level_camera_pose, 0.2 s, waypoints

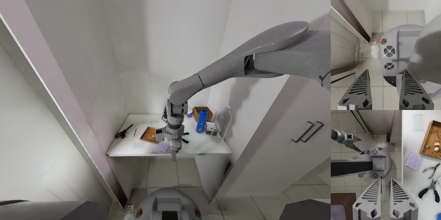R 45 522 352, 0 100 0, 1 0 100, 31. L -201 922 60, 0 98 18, 100 0 0, 119. Base. Camera 631, 0 50 87, 100 0 0
R511631338500600500501500600031 L450731265500598518600500500119 B500500500

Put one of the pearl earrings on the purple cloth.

R511631338500600500500500600032 L450731265500598519600500500119 B519507501
